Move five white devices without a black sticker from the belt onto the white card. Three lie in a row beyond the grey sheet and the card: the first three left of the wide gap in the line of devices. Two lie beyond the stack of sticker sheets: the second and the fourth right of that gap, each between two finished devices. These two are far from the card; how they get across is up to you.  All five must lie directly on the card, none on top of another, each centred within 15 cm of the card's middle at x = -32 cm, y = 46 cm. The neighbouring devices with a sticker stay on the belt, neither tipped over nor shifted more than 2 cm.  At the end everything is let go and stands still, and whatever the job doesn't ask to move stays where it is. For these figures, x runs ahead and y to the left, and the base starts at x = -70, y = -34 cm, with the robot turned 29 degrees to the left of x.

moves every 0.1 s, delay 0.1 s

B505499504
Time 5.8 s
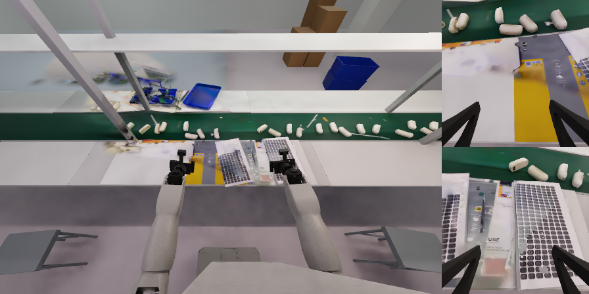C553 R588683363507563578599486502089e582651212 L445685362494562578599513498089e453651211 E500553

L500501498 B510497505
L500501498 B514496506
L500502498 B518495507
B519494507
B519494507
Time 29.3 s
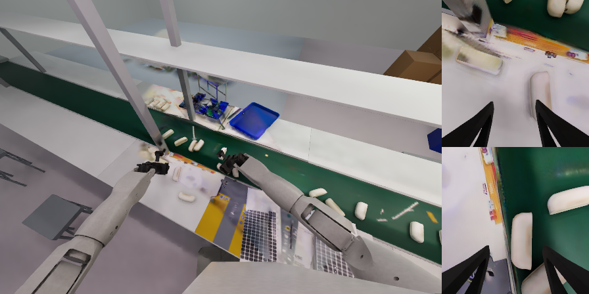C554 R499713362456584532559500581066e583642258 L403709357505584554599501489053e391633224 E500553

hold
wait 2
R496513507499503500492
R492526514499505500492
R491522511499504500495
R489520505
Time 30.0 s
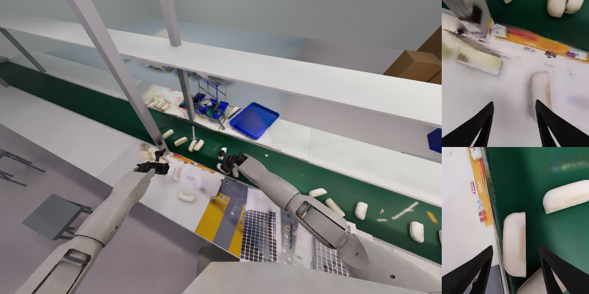C554 R499719365458584533562500578058e578641260 L403709357505584554599501489053e391633224 E500553

R491526504
R498528503
R498522500
R497512500
R498506502
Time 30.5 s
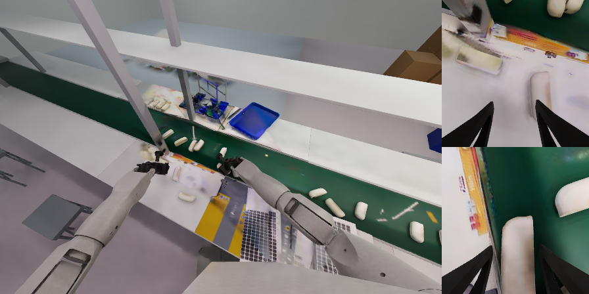C554 R497730366457584533563501578058e570641262 L403709357505584554599501489053e391633224 E500553

R498502501501500500460
R498500500501500500460
R499501499500500500460
R500501499500500499461
R500501499500500499461
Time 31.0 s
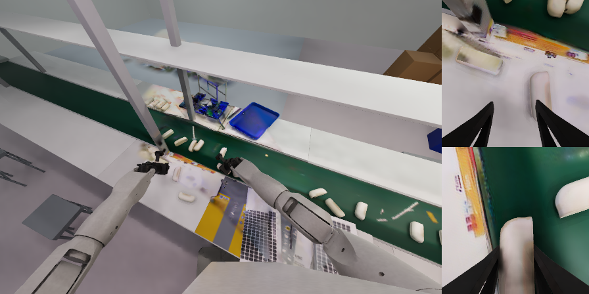C554 R496731367457584534563501578039e569641262 L403709357505584554599501489053e391633224 E500553

R500501499500500500461
R500492499
R500483499
R501471500
R505466500
R508468499
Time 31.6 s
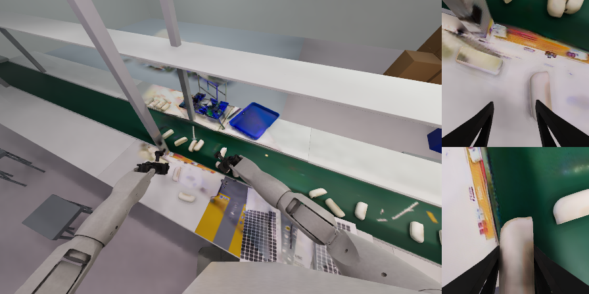C554 R494722367457584533562501578039e572641262 L403709357505584554599501489053e391633224 E500553

R509473498
R505487496
R503497497
R502502499
R501502499
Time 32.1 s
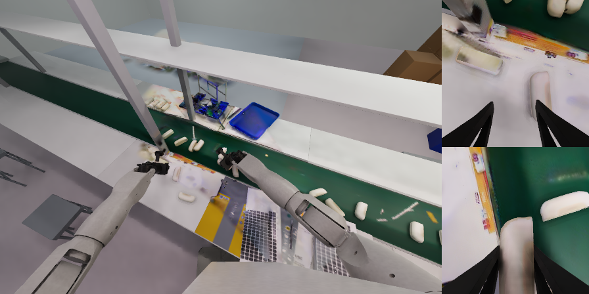C554 R498713367457584534562500578039e579641260 L403709357505584554599501489053e391633224 E500553

hold
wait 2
R484499491500497500490
R468497481500494500490
R447495469500489500490
R433494462500487501490
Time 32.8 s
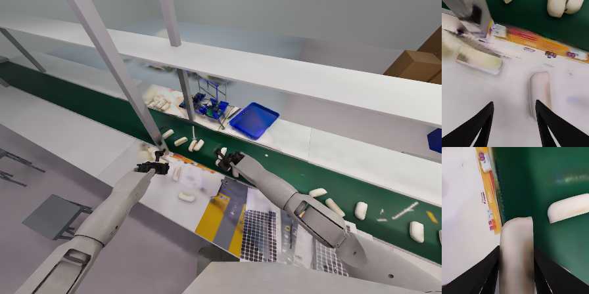C554 R492714363457584532559499581039e577641260 L403709357505584554599501489053e391633224 E500553

R429494460500487501490
R431492462500487501490
R433493463500487501490
R434495463500487501490
R438501468501488501490
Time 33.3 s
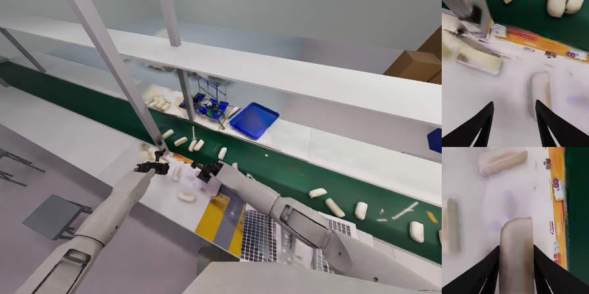C554 R460713342450584521540501592039e565643259 L403709357505584554599501489053e391633224 E500553

R442507471501489500490
R462522482500493500490
R479532491500497500490
R494531499
R503527501
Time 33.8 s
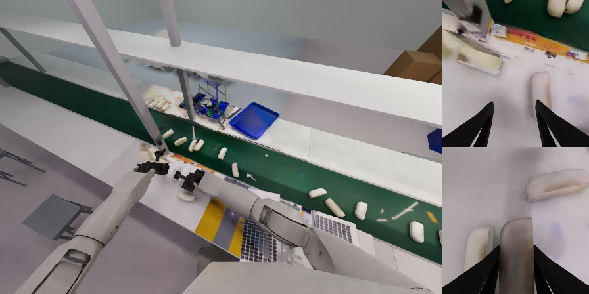C554 R439721331447583514528501596039e549641259 L403709357505584554599501489053e391633224 E500553

R502517500
R499509500
R496502499500499501516
R495499500500499501516
R499500500500499500515
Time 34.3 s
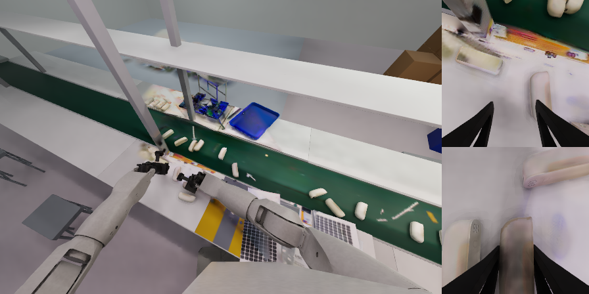C554 R441728332448584515529501596045e546641259 L403709357505584554599501489053e391633224 E500553

hold
hold
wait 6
R500481500 L507500501
R501462500 L515501501
R523453500501503501500 L526502501500499499500
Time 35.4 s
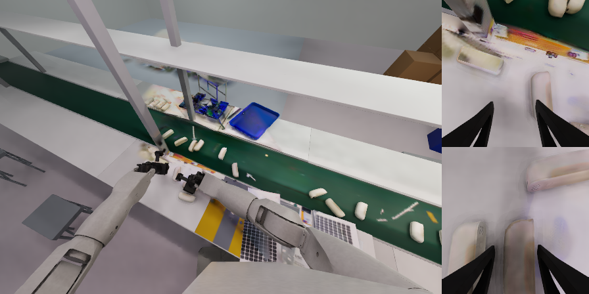C554 R440724331448584514527501596053e548641259 L403709357504584554599502490053e392633224 E500553

R549459503501506501500 L537502501
R576479502500508499500e574512484 L545503500500499498500
R592498496499509498500e578511476 L545503501e516510504
R596505493499509498500e578509470 L546503500499499499500e515509505
R597505493499509499500e576505467 L545502501499499499500
